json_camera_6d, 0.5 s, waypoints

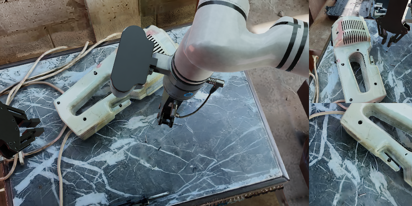R 16 15 785, -16 32 93, 18 -92 35, 14. L -193 39 697, 60 0 80, 44 83 -34, 13. Camera 790, 0 -38 -93
{"right": {"position": [0.016, 0.015, 0.785], "rotation": [-0.970, -0.227, -0.091, 0.183, -0.919, 0.350], "gripper": 0.014}, "left": {"position": [-0.193, 0.039, 0.697], "rotation": [0.668, -0.553, -0.498, 0.440, 0.833, -0.335], "gripper": 0.013}}

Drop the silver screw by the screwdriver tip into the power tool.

{"right": {"position": [0.026, 0.025, 0.804], "rotation": [-0.988, -0.144, 0.057, 0.155, -0.915, 0.372], "gripper": 0.015}, "left": {"position": [-0.193, 0.039, 0.697], "rotation": [0.669, -0.552, -0.498, 0.440, 0.834, -0.334], "gripper": 0.012}}
